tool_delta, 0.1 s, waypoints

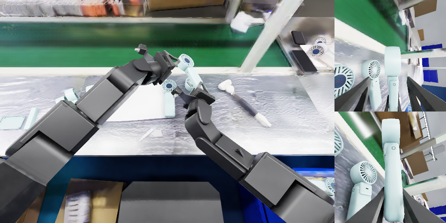R 125 447 369, 17 12 98, 49 -87 3, 23. L 23 404 428, 68 41 61, 49 -87 4, 58. Base. Camera 549, 0 87 50, 100 0 0

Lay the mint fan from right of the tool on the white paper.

R499500499500498500477 L500506499501500501501 B500500500
